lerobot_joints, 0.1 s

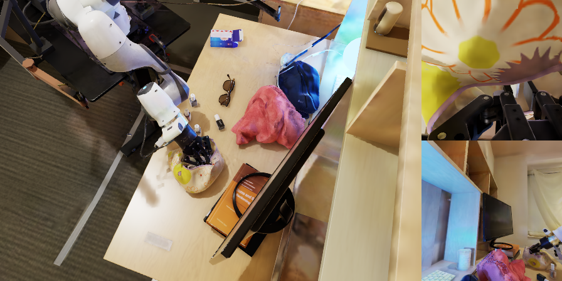R joints -42 62 24 -100 -22 206 -22, 764 -213 75, 80 0 -61, -7 99 -9, 21. Camera 1074 -530 1138, -31 33 -89, 74 67 -1
{"j1.pos": -42.0, "j2.pos": 62.1, "j3.pos": 24.0, "j4.pos": -99.5, "j5.pos": -21.5, "j6.pos": 205.7, "j7.pos": -22.0, "grip.pos": 24}

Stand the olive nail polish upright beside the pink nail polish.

{"j1.pos": -40.9, "j2.pos": 63.1, "j3.pos": 23.7, "j4.pos": -97.6, "j5.pos": -20.3, "j6.pos": 205.3, "j7.pos": -21.7, "grip.pos": 25}
